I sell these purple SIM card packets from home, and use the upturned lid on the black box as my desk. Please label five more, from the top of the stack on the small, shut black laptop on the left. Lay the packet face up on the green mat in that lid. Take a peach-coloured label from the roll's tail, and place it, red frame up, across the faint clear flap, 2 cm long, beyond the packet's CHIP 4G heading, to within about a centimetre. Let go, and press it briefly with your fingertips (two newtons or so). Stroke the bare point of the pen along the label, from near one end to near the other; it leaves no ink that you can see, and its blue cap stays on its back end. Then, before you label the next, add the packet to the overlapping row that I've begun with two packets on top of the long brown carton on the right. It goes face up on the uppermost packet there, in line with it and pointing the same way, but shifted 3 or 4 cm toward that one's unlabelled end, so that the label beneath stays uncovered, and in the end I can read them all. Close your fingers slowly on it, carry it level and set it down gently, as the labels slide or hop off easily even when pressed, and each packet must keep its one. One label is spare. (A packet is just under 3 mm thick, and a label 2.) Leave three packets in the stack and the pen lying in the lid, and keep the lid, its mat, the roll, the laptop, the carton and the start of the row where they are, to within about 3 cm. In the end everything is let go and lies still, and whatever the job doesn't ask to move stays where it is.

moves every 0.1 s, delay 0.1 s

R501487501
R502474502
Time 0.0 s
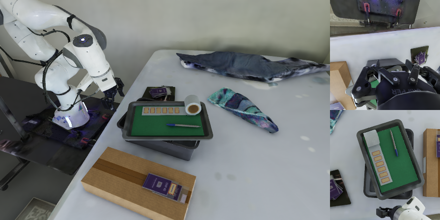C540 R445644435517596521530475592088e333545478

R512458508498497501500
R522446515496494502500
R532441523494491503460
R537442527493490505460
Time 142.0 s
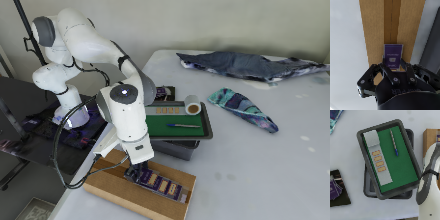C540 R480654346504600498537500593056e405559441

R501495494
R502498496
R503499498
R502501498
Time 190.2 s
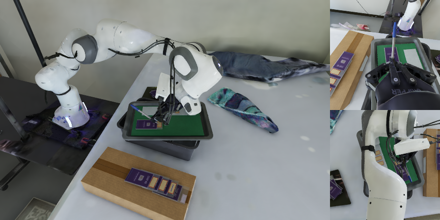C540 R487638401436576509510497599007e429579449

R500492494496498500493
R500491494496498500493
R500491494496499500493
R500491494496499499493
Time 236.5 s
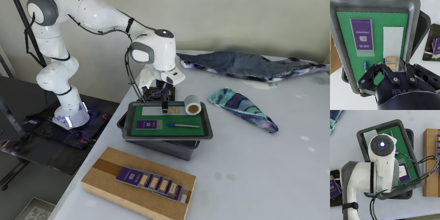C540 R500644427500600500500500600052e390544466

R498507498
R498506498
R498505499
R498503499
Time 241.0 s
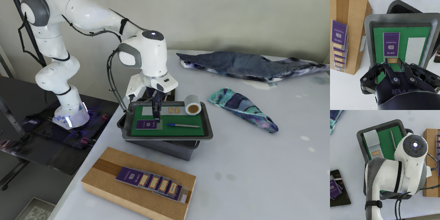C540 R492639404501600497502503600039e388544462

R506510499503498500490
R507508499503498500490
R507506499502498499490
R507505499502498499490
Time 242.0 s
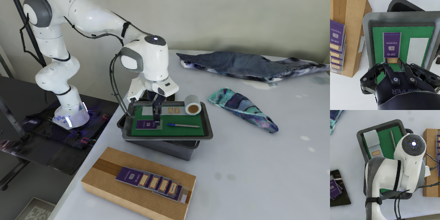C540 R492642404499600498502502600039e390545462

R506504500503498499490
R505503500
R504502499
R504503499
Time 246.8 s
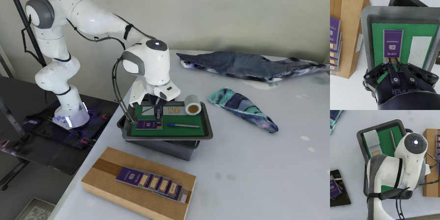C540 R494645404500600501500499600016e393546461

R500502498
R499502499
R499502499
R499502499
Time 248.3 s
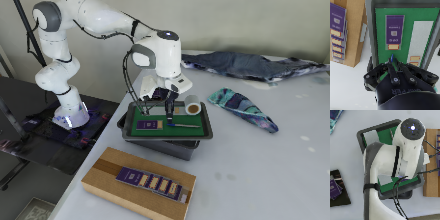C540 R505638401503600497501503600016e399549459

R559496499503506502515
R557496500504505502506
R552496502504505501500
R543495502504504501500
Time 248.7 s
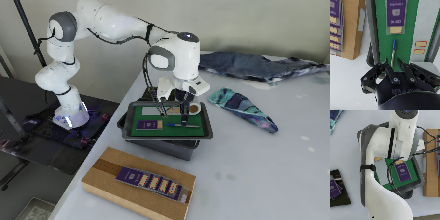C540 R521639399501600497505503600034e412558456

R529499503504503501500
R518502505504503501500
R510502506504503501500
R506501506504503501500
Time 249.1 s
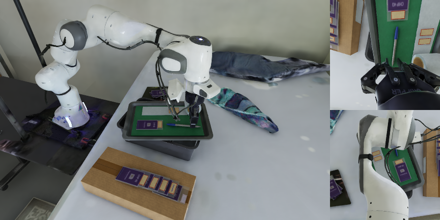C540 R529642399501600496506503600034e420565454

R504498507504502501500
R504497507504502500500
R504495507504502500500
R504495507504502500500
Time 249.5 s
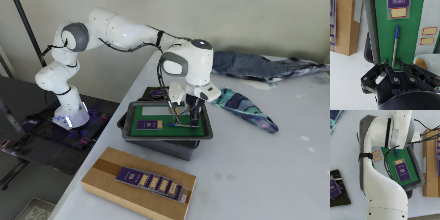C540 R530644398500600497506503600034e421566453

R504494507504502499500
R504494507504502499500
R504494507503502499500
R504494506503502499500
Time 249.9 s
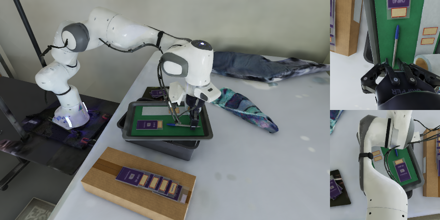C540 R530644399500600497507503600034e421567453

R503495505503502500500
R502496504
R501498502
R500500502
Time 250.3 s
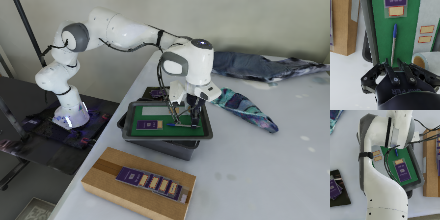C540 R531643400501600499508501600034e421567453

R500503501
R500505501
R500506501
R500506501
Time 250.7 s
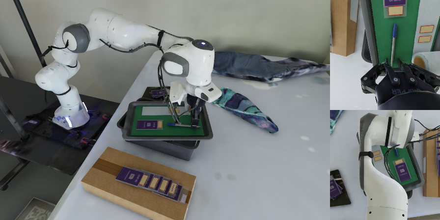C540 R531644400500600500508500600034e422568453

R500505501
R500504500
R500504500
R500504500
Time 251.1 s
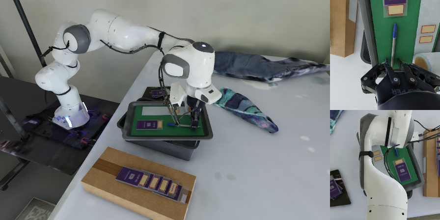C540 R530646400499600500508500600034e422568453

R500503500
hold
hold
hold
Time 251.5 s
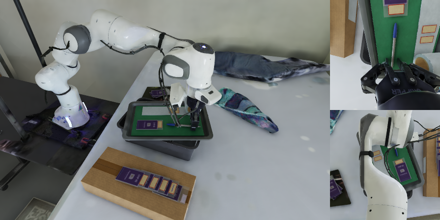C540 R530646400499600500508500600034e422568453

hold
R501500500500500499466
R501500500500500499466
R500500500500500499469
R499501501500500499478
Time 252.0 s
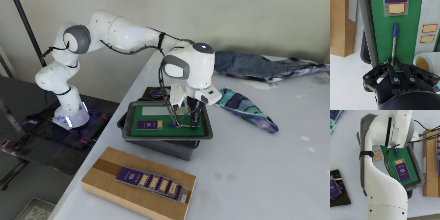C540 R531646400500600500509500600017e422568453

R499501502500500500488
R498500502500500500493
R498496502500500500493
R498491502500500500493
R498483502
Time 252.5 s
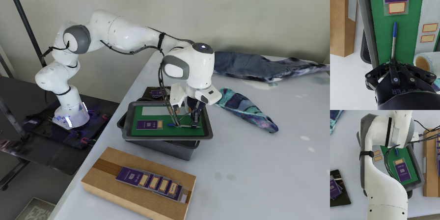C540 R531646400500600500509500600007e422568453

R498476501
R487471500500500505493
R476470500501500510493
R464470498501500517493
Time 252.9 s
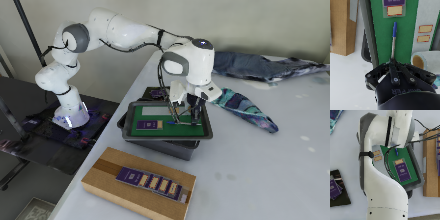C540 R531643400501600500508500600007e421567453

R456470495500500521493
R462475491498500519493
R463480489498500521493
R461485488498500523493
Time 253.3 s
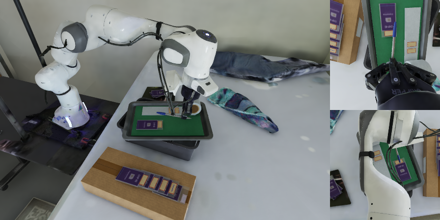C540 R518635403484599505508496600007e421568452

R457491488498500527493
R457494487497499528493
R456496487497498527493
R455496487497498525493
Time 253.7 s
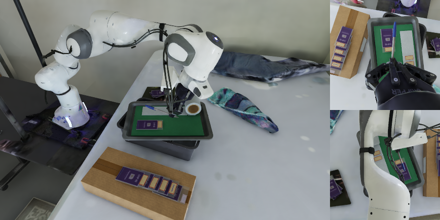C540 R505633403461592508510496599007e425573450

R462495488497498520493
R461491489498498518493
R462489491498497516493
R466488492498497514493
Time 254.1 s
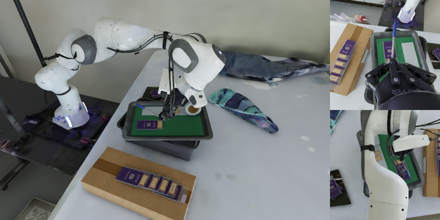C540 R494634401445583508511497599007e428578448

R475494494497498510493
R482499496497498508493
R487499497497498506493
R490498497497498504493
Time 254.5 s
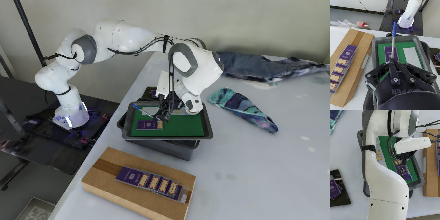C540 R489636401439579509510497599007e428579448

R492497495497498503493
R493496494496498502493
R493494494496498502493
R494493494496498502493
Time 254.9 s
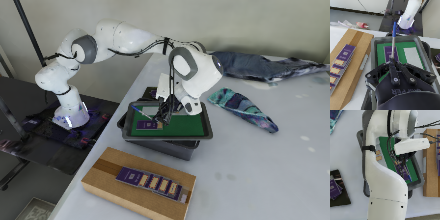C540 R488639401438578509510496599007e429578449

R494491494496498502493
R494491494496498502493
R494491494496498502493
R494491494496498502493
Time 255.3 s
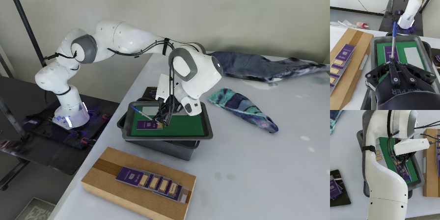C540 R488639401438578509510496599007e428578449

R494491494496498502493
R495491494496498502493
R495491494496498502493
R495491493496498502493
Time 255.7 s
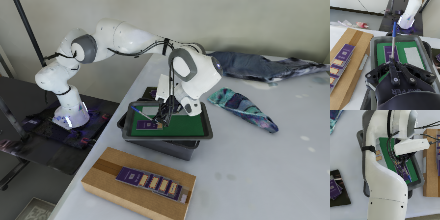C540 R488639401437578509510497599007e428578449

R495494495497498502493
R497498497
R498503498
R498506498
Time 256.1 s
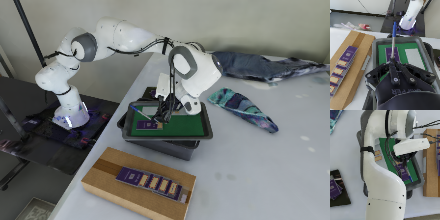C540 R487638400436577506509500600007e428577450

R499506498
R499506498
R499504498
R499504499
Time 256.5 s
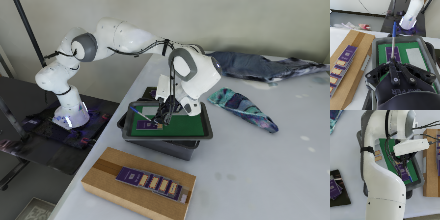C540 R487640400436577506509500600007e428577450

R500502499
hold
hold
hold
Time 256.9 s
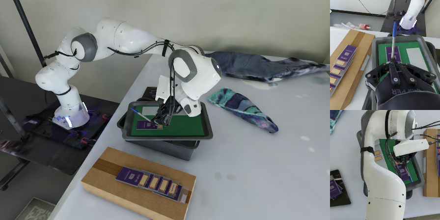C540 R487641400436577506508500600007e428577450

R500501499
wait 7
R500501499
R500502499
R500502499
R500502500
R500502500
R500502500
R500502500
R500502500
R500502500
hold
hold
hold
R500501503
R501501506
R501501509
R501501512
R501501516
R501501517
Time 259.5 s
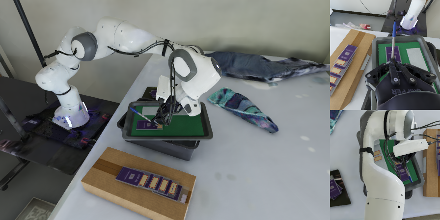C540 R487641400436577505507500600007e428576451

R501501518
R501501519
R501501519
R501501519500503499493
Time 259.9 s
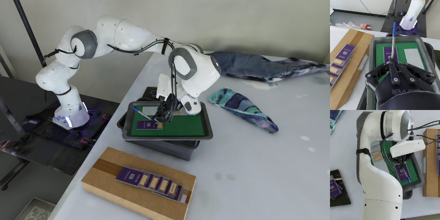C540 R487641403436576504506500600007e427574453

R501501519500503499493
R501501519500503499493
R501501518500503500493
R501501515500504500493
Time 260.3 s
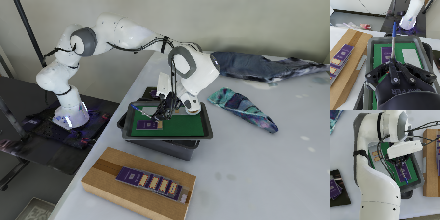C540 R487641406436576503506501600007e427573454

R501501511501504499493
R501501508501503499493
R501501505501503499493
R502501504501503499493
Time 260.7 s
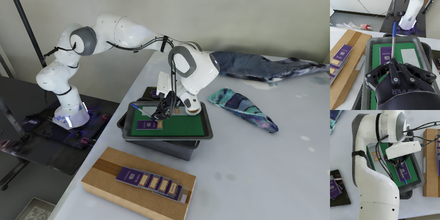C540 R486641407435576503506501600007e426572455

R502501502501503499493
R502501502501503499493
R502501502501503499493
R502501502501503499493
R502501502501503499493
R502501502501503499493
R502501503501503499493
R502501504
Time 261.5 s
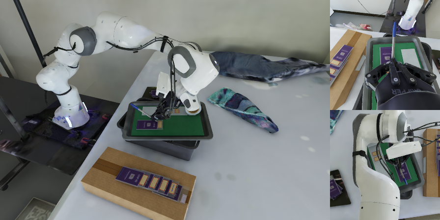C540 R486641406436576503507501600007e426572455

R503501504
R503501506
R503501509
R503501511
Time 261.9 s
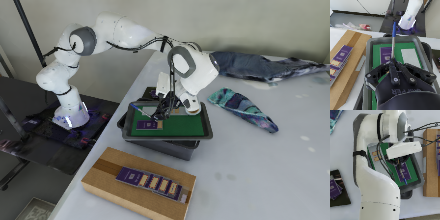C540 R486641406436577504507501600007e426572455

R503501513
R502501512
R502501512
R502501508
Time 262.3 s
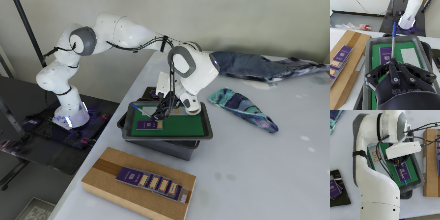C540 R486641407436577504508502600007e426572455

R502501506
R502501504
R502501502
R502500502
R502500502
R502500502
R502500502
R502500502
R502500502
R502500502
R502500502
R502500502
R501495501
R500491500
R501483500
R501475501
R511473501501500496493
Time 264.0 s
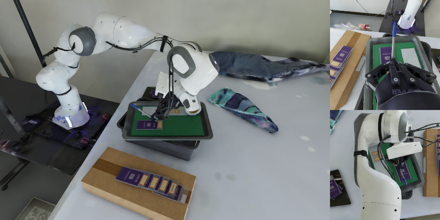C540 R486640406437577505509501600007e426572454

R521475501501499492493
R533479499500499486493
R543483497500499481493
R537487497500499484493
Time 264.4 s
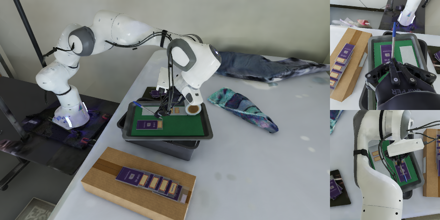C540 R492635405444583504509501600007e426572453

R538489497499500482493
R541490497499500479493
R546492497498500476493
R545493498499500475493
